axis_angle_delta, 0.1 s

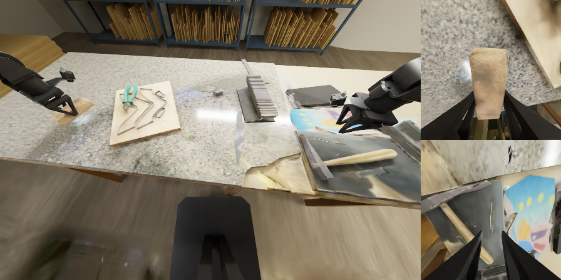R 450 -410 90, 0 0 -100, 96 -28 0, 34. L 541 560 77, 0 0 -100, -42 -91 0, 46. Base. Camera 220 26 406, 50 0 -87, -1 -100 0

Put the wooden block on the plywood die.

right position: -0.1 2.1 0.9; rotation: 0.04 0.07 1.00 6.4; gripper: 3.5
left position: -0.1 -3.2 0.2; rotation: -0.26 -0.01 -0.96 2.2; gripper: 0.0
base: 0.0 0.0 -0.1
